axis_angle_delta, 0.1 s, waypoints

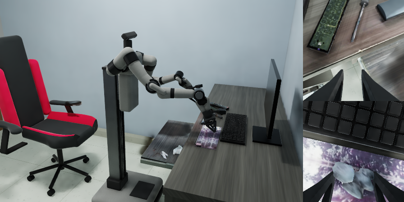R 673 -144 144, 42 8 -90, 23 -97 2, 53. L 493 251 165, 62 -28 -73, -41 -91 0, 25. Base. Camera 830 -1689 877, -33 88 -34, 94 35 0

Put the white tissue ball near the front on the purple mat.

right position: 0.1 0.5 -0.8; rotation: 0.36 0.72 0.59 0.7; gripper: 4.8
left position: 0.0 0.0 0.0; rotation: 0.85 0.21 0.49 0.2; gripper: 2.6
base: 0.0 0.0 0.0
